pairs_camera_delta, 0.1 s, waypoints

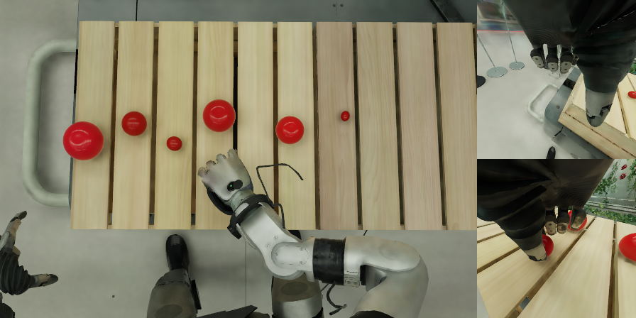R -33 46 806, 0 14 99, 62 78 -11, 31, tips -8 -82 135, -10 -129 139, 3 -89 86, 15 -87 85, 32 -94 83. L -312 145 716, 41 3 91, -47 -85 24, 93, tips -9 50 135, -13 165 126, 9 88 86, 22 90 84, 38 96 78. Camera 1105, 1 -12 -99

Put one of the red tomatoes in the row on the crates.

R: position x=+0 y=-1 z=+0 rotation rx=+0.1 ry=-0.1 rz=+0.1 grip=+37 thumb thumb_x=-1 thumb_y=+3 thumb_z=+1 index index_x=+0 index_y=-1 index_z=+0 | L: position x=+1 y=+0 z=+1 rotation rx=-0.2 ry=+0.4 rz=-0.8
